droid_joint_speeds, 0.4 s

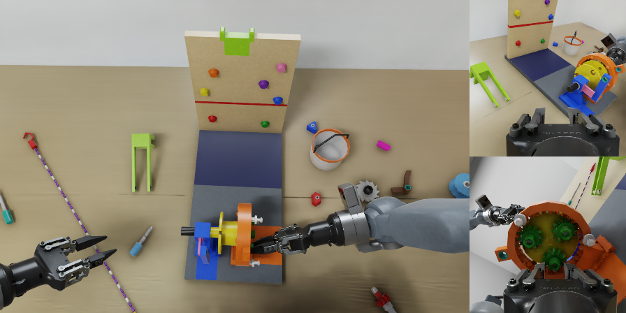R joints -158 -55 60 76 122 8 -72, 349 -35 76, -19 98 -12, 52 0 -85, 29. L joints 15 18 53 -123 -74 -2 28, 333 247 169, 48 -68 -56, -72 -67 20, 36. Camera 152 1 913, 45 0 -90, 0 -100 0

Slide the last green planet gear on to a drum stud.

[0.01, 0.05, -0.02, -0.05, -0.02, -0.02, -0.09, 0.70, 0.00, 0.00, 0.00, 0.00, 0.00, 0.00, 0.00, 0.65]
